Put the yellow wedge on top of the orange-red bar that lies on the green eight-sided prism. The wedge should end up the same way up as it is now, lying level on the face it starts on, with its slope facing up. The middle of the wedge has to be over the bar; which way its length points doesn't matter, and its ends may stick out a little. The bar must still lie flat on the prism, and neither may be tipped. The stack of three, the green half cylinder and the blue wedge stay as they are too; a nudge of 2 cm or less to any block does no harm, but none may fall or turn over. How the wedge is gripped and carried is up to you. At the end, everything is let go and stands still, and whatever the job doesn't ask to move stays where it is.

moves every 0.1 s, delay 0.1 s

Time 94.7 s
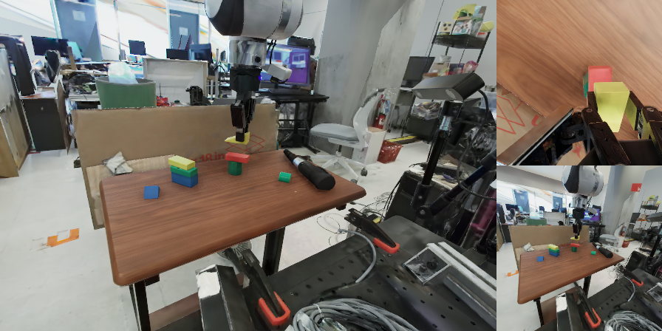C524 R501544405500600500475500403029e553419316

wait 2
R499507501
R499513502
R499513502
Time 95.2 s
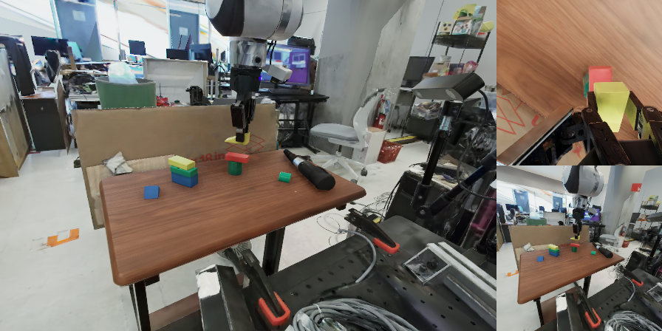C524 R501545405500600500475500403029e553419316

R499511503
R499507502500499500490
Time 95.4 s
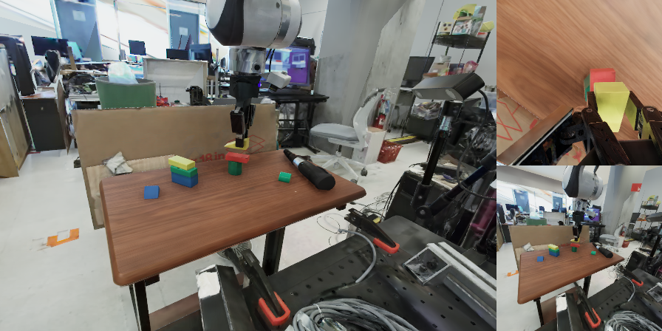C524 R501548405500600500475500403029e552421317

R499509501
R499510501
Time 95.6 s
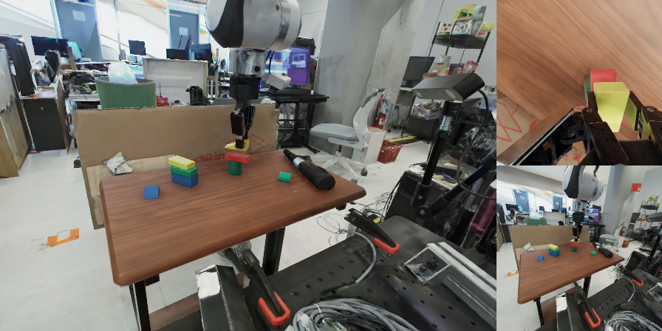C524 R501549405500600500476500403029e552421318

R499507502
R499507502
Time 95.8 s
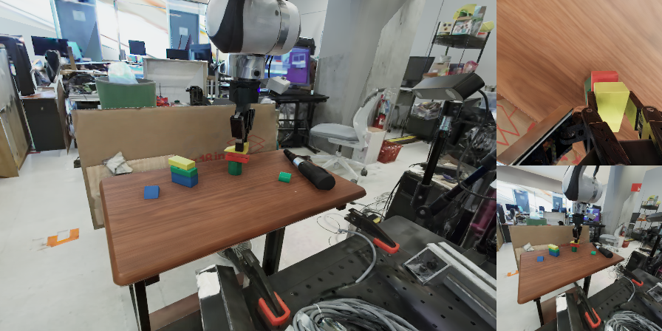C524 R501551405500600500476500403029e552422319

R499507501
R499507501
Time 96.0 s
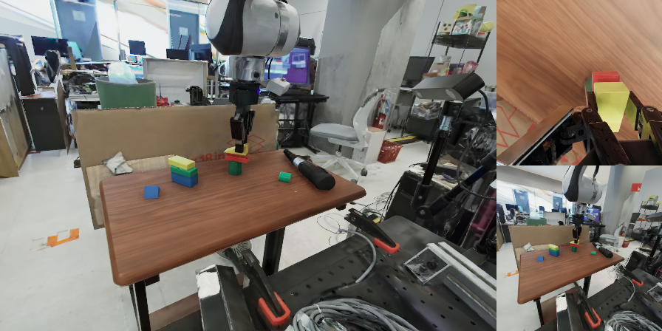C524 R501552405500600500476500403029e551423319

R499503501
hold
